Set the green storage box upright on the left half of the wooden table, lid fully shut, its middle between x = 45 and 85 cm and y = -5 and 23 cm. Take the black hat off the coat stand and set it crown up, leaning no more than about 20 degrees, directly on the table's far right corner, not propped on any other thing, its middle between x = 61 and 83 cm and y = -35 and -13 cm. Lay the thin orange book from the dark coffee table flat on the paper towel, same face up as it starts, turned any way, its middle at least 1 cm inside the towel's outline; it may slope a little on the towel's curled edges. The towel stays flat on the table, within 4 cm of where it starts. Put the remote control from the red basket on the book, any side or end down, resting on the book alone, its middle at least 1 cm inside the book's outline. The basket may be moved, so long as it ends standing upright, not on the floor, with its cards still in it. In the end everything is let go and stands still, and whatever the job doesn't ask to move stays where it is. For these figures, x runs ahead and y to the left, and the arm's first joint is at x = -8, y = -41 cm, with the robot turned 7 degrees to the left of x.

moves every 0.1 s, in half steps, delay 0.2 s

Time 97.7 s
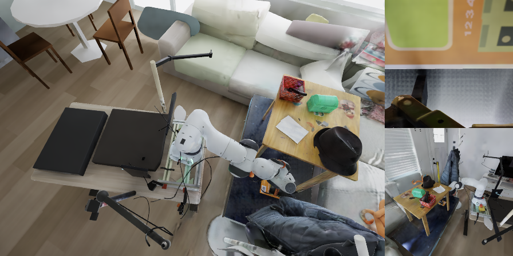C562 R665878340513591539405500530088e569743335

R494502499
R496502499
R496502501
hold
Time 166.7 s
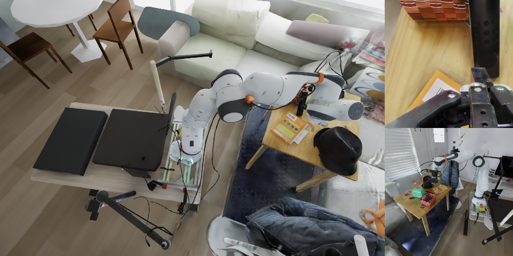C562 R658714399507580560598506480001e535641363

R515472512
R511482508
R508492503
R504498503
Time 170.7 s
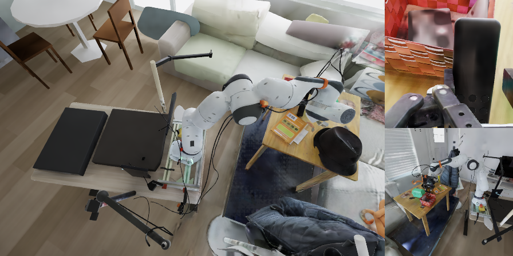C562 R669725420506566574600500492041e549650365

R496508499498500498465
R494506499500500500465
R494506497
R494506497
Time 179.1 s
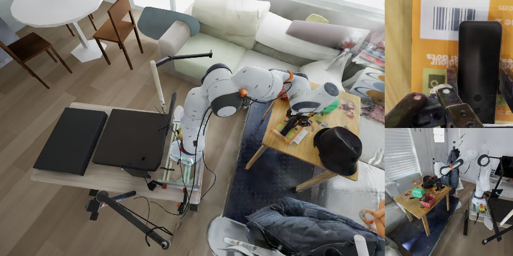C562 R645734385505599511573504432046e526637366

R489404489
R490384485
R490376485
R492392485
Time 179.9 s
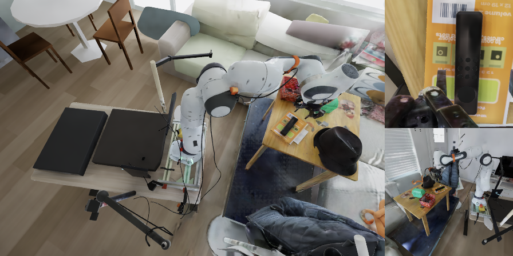C562 R643707383505599511573504432057e521635365

R499504492
R499504494
R501504494
R500504498
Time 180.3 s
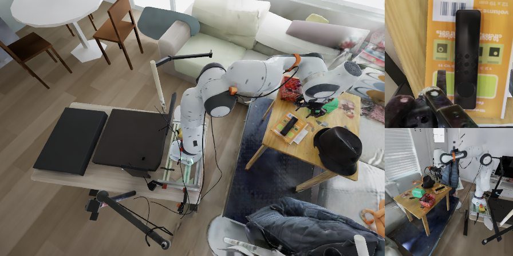C562 R643705383505599511573504432057e520635365

hold
hold
hold
hold
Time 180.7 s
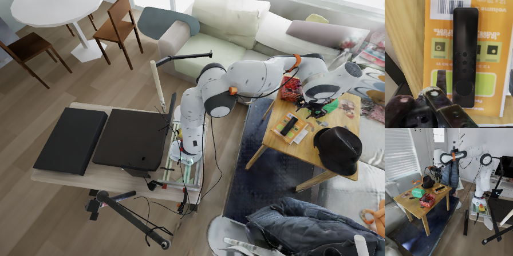C562 R643705382505599511573504432057e520635365

hold
hold
hold
hold
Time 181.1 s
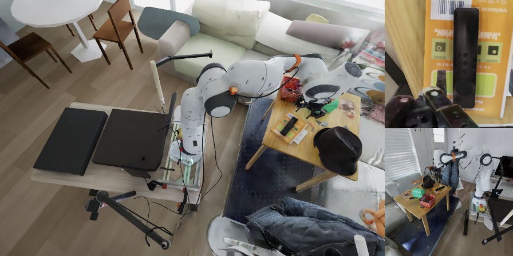C562 R643705382505599511573504432057e521635365

hold
hold
hold
hold
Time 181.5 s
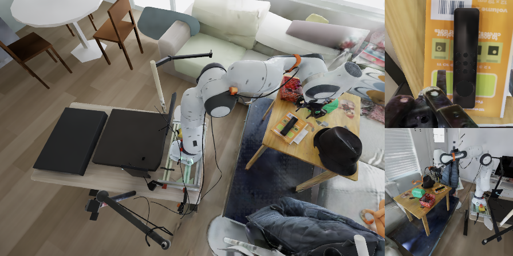C562 R643705382505599511573504432057e521635365

hold
hold
hold
hold
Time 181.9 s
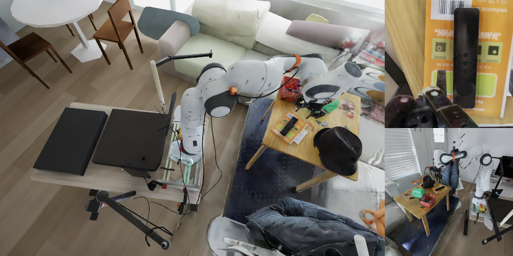C562 R643705382505599511573504432057e521635365

done
